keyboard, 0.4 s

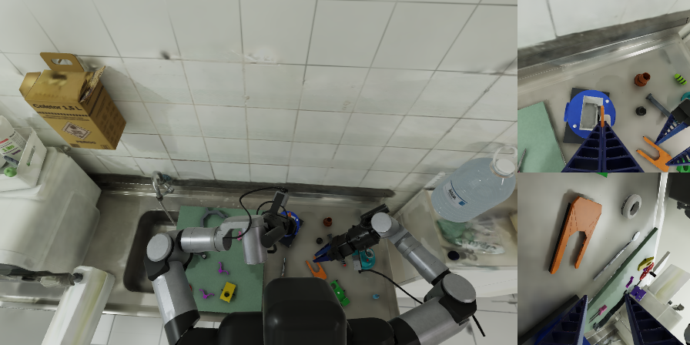R 204 1092 230, -72 63 -30, -32 -68 -66, 43. L 90 965 347, 42 74 52, 88 -20 -43, 3. Camera 1170, -1 88 48, 100 1 0

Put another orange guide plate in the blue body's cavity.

R> x1 L> d5 f3 w7 i4 e2 j3 x3
